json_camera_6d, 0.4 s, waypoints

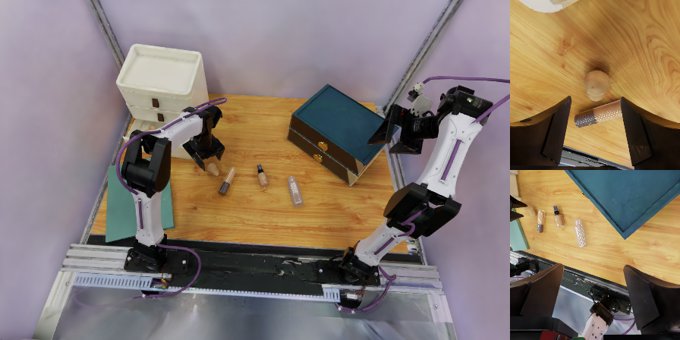R 375 -76 807, -44 -2 90, 87 24 44, 85. L -170 -30 1044, -13 38 91, 75 -57 35, 64. Camera 949, 3 -51 -86
{"right": {"position": [0.375, -0.076, 0.807], "rotation": [0.229, -0.969, 0.090, 0.866, 0.245, 0.435], "gripper": 0.085}, "left": {"position": [-0.170, -0.030, 1.044], "rotation": [-0.650, -0.730, 0.212, 0.748, -0.566, 0.346], "gripper": 0.064}}

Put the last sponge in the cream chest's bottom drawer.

{"right": {"position": [0.375, -0.076, 0.808], "rotation": [0.229, -0.969, 0.091, 0.866, 0.246, 0.436], "gripper": 0.085}, "left": {"position": [-0.168, -0.007, 1.083], "rotation": [-0.610, -0.758, 0.231, 0.782, -0.530, 0.327], "gripper": 0.064}}
